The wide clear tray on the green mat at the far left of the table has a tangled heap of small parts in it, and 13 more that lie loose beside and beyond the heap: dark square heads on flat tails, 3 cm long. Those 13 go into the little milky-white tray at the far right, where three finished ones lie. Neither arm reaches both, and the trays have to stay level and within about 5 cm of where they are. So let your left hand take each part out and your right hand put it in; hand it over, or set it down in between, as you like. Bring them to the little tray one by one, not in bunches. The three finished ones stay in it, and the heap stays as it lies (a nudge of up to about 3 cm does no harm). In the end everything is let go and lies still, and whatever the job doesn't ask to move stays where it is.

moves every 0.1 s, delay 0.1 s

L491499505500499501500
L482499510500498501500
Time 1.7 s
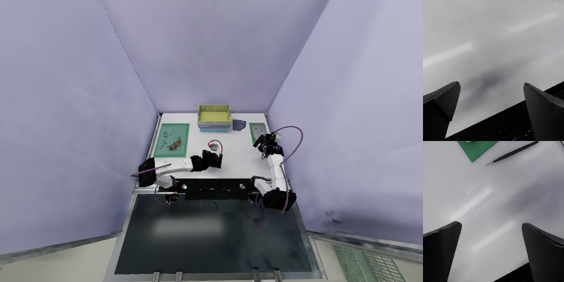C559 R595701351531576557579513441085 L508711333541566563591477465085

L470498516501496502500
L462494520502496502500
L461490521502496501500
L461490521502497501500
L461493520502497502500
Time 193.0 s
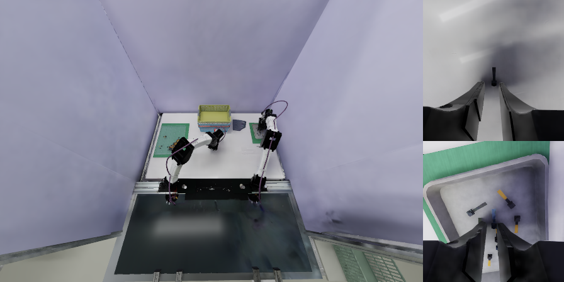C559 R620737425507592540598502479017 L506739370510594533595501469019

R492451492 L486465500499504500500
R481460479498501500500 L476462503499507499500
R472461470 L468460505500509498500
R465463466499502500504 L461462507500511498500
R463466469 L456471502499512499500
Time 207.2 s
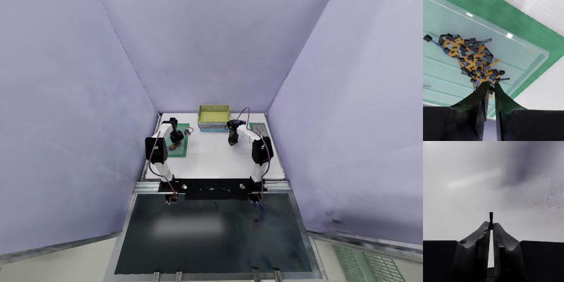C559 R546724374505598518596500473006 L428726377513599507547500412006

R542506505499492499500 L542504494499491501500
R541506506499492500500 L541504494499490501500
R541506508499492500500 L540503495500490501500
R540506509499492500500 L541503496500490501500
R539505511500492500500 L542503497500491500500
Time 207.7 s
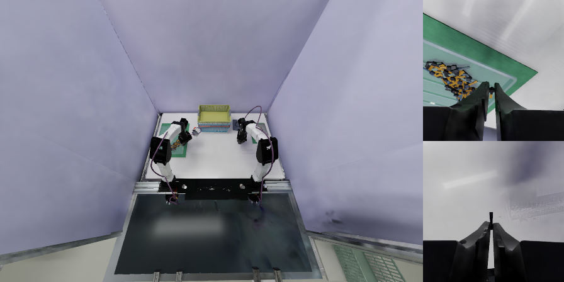C559 R563723377505598519597500477006 L444726374511599507553500415006

R538505514500492500500 L542503499500491500500
R537504518501492500500 L543503502501491500500
R536504522501492500500 L543505503500491501500
R536508523499492500500 L543508501499491501500
R535513522497492500500 L543509500499491501500
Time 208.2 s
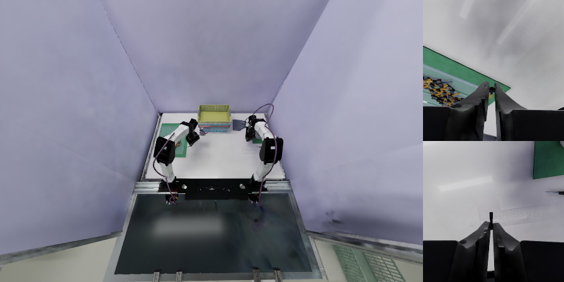C559 R580720383504597523598500482006 L460725373512599509558500419006

R535515520496492500500 L543509499499491502500
R535515518495492501500 L543508499499491502500
R534514518495492501500 L543508499499491502500
R534515519496492501500 L541509496498491502500
R533516518495492501500 L540510495497491502500
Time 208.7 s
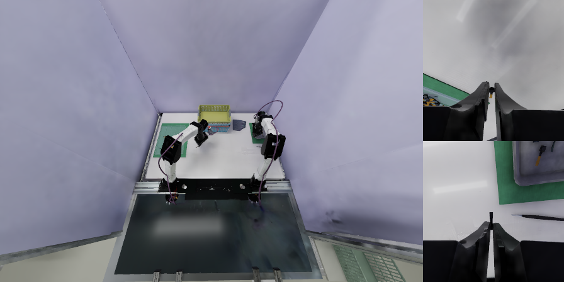C559 R596720393504597525599499487006 L478725372512599511563500423006

R532518518495492502500 L539511495497491503500
R532518520495493502500 L540512495497491503500
R529520518495493503500 L535513494497492503500
R526521517494494503500 L532514494498492503500
R521522513494494503500 L525514494498493503500
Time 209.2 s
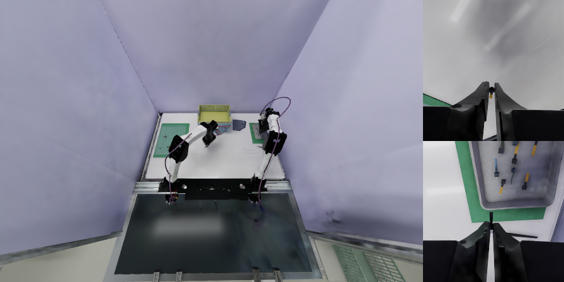C559 R611720403504596527600498493006 L494726371512599511569499427006

R517523511494494503500 L522514496498494504500
R512524506494495503500 L518514497498495504500
R509523504494496504500 L516515497498496503500
R506524503494497504500 L512516496498496503500
R505524502494497504500 L510516497499497503500
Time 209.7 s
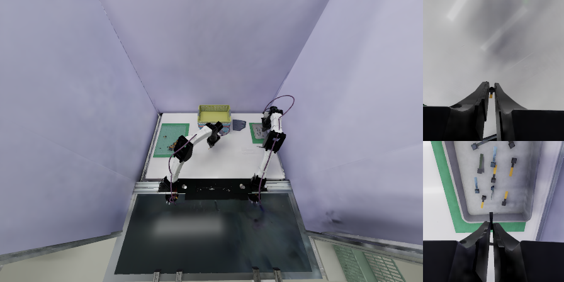C559 R620721409503596527600498497006 L502728370512599511572499431006

R503526501494497504500 L509516498499497503500
R502526500494498504500 L509516499499498503500
R501527499495498503500 L508517499499498503500
R500527500495499503500 L507517500500499503500
R499528499495499503500 L506518499500499503500
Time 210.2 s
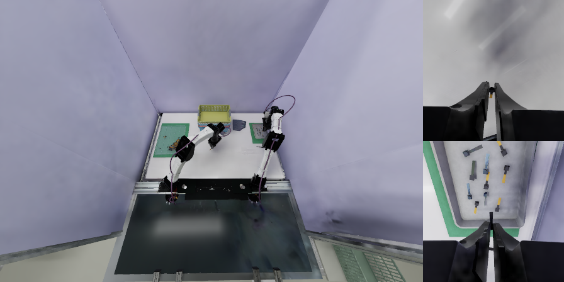C559 R623723411502596526600498499006 L504730370511599510574499432006

R498530500495499503500 L505518500
R498529499496499503500 L505517500
R498525499496499503500 L504517501
R498524499496499503500 L503516501
R498521500497500503500 L503516500
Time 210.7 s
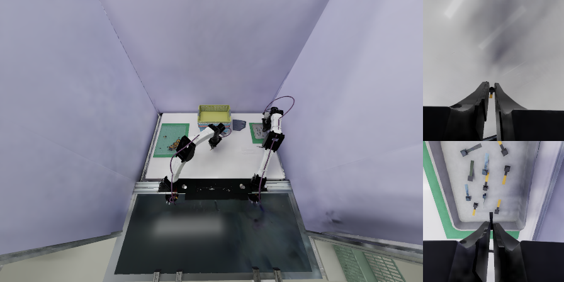C559 R623725410502597525600498500006 L505730369511599510574499433006

R497521500497500503500 L503516500
R497521500497500503500 L503516500
R498520500497500503500 L502515500
R498518499497500502500 L501509500
R499512499
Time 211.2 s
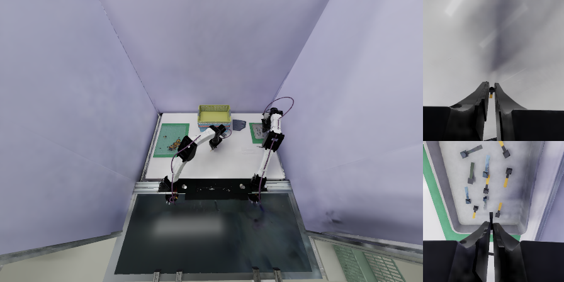C559 R623728411500597523600500500006 L506734369508599510574500433006

R499503499
R500497501
R500497501 L499499499
R500497500 L499499499
R500497500 L499499499
R500497500 L499499499
R500497500 L499499499
R500497500 L499499499
R500497500
R500497500
R500504500 L499504499
R501511501 L499509499
R501513501 L499511499
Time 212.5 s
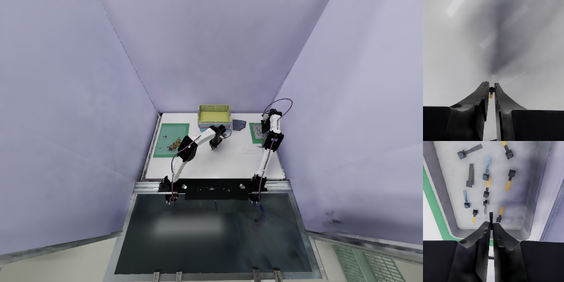C559 R622732410499598521600501500006 L506735369508599510574501433006

R502509503 L501511501
R503504505503500499500 L503509503
R502501504503500499500 L504508504
R502498504503500499500 L504507503
R502496503503500499500 L503507503
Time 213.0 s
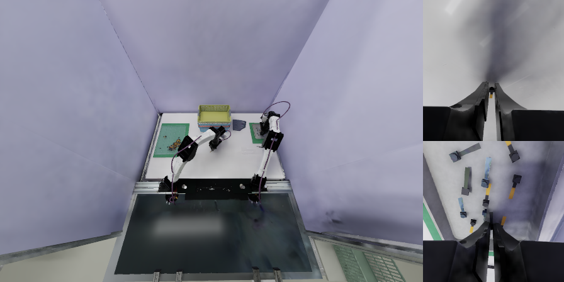C559 R622738409498598519600502500006 L505738369507599510574501433006

R502493504503500499514 L502506502500500499514
R502493504503500499511 L502505502500500499513
R502493504503500499508 L502504502500500499510
R503493503503500499500 L502504502
R503493503503500499500 L502504501
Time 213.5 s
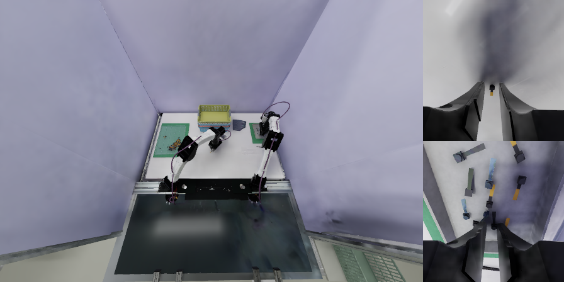C559 R622739410498598520600502500017 L505739369508599510574501433019

R503494502 L502504501
R503483502503500498500 L501494501
R502473502503500498500 L500484500
R496460498503502499500 L492474501500502500500
R490449494502503499500 L484464501500504500500
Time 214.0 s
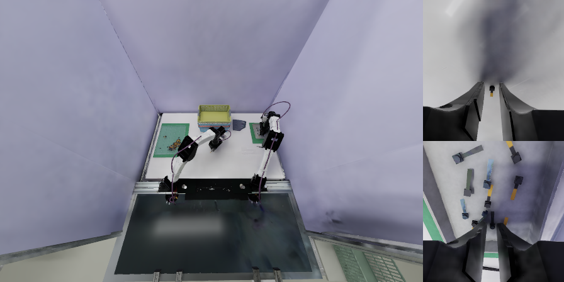C559 R622737410498598522600502500016 L506739369508599510574501433019

R478455484500505499500 L471465502500506500500
R466463477498506500500 L462462503501508499500
R457477471497507500504 L454465503502510498500
R454488474498508500500 L452470502502511498500
R457497478499510499506 L454477501501513498500
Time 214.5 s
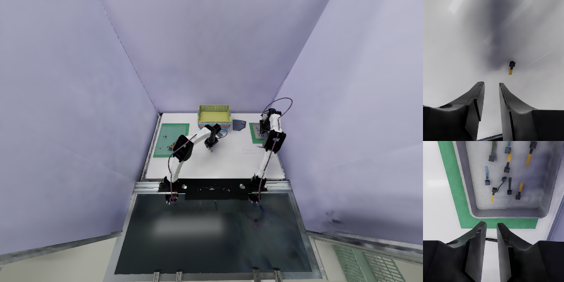C559 R613724403499598521600502495018 L494733369506599508571501429019

R460500482500511498500 L458482503502513497500
R461500484501511498500 L460484505502513496500
R460499484501511498500 L460484505503513496500
R459498484501511498500 L460484506504514496505
R460498483501512498500 L460484505504514496505
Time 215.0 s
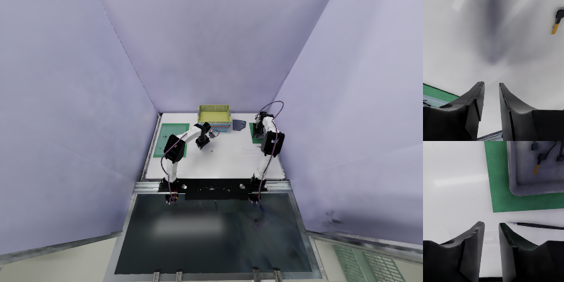C559 R597724394500598519599502487022 L476731369506600505563500422019

R460499483501512498505 L460485505504514496500
R460501482500512498505 L460487505503514496500
R459501482500512498506 L459488505503514496500
R459502482500512498500 L459489504503515496500
R459502482499512498500 L459489504503515497500
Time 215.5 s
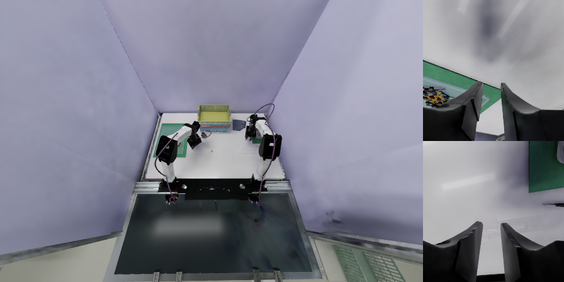C559 R580724386503598519597502477028 L458730370508600504554499416023

R459502483499513498500 L460488504503515497500
R459502484499513498500 L460489504503515497500
R459503483499513498500 L460490502503515497500
R459503484499513498500 L459490500502515497500
R459503485499513498500 L459490500502515497500
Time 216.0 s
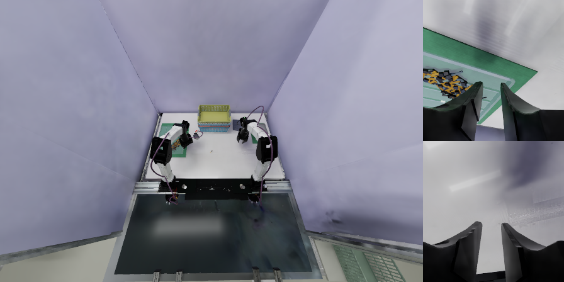C559 R563725380504598518595502468029 L441730372509600503543499410023

R459503486498513498500 L460489500502515497500
R459504485498513497500 L459490498501515497500
R459504485497513497500 L460490497501515497500
R459505486497513496500 L460490496500515497500
R459506488496513496500 L460490495500515498500
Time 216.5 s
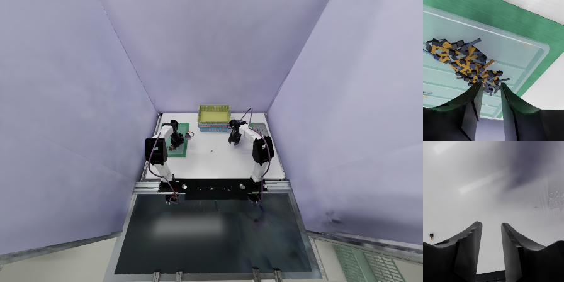C559 R545725376505598518591504458029 L423730374511599504532501405023

R459508491496513496500 L461490496500515498500
R459511491495513495500 L461490498500515498500
R460512490495513495500 L461490500500515497500
R461511492495513494500 L463491502500514497500
R463511492495512494500 L466494501499514497500
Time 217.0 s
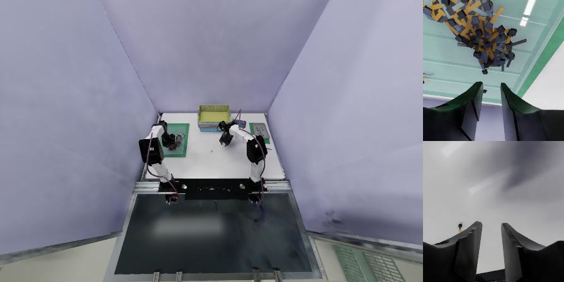C559 R526725374504598518586506449029 L406729374511599504521501402023

R469511494495511494500 L473495499499513497500
R475513493495510493500 L477495499499512497500
R482513493495509493500 L482495499499510497500
R485514493496508493500 L484496500499509497500
R490515493496507493500 L488497499499507497500
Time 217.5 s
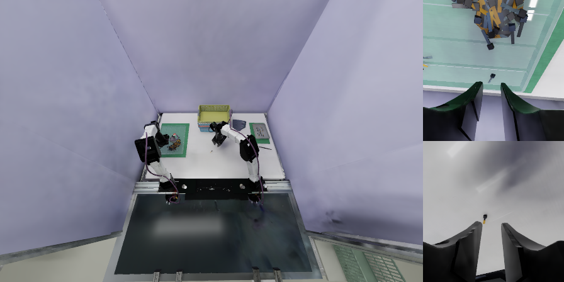C559 R512725373505599516581506441029 L394729374511599502511501401023

R492516494496506492500 L490498499499506497500
R495516495496504492500 L492498499499505498500
R496517495497503492500 L493498499499504498500
R500516494497502492500 L496497499499503498500
R501516494497502493500 L496497500499503498500
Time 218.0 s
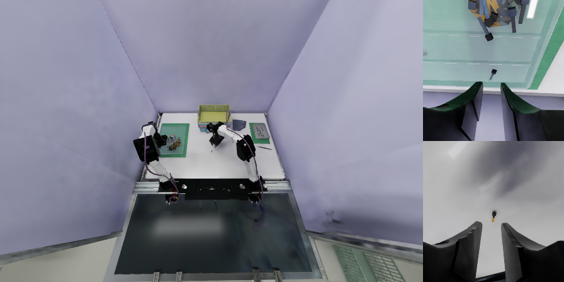C559 R507727373506599515578505437029 L390731374512599501506500400023

R501517496497502493500 L495498500500503498500
R501519496497502493500 L495500501
R501521496497501493500 L496502500
R501519497498501493500 L498501501
R502516497498501494500
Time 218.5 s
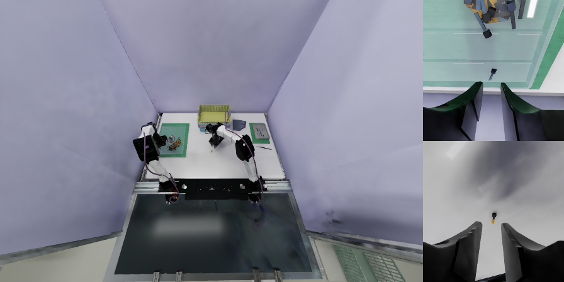C559 R506729372507599513577503436029 L389732374512599501504500400023

R503515497498501494500
R503515497498500494500
R503515496498500493500 L500499498
R504515496498500493500 L500499498
R503513496498500494500 L501498499
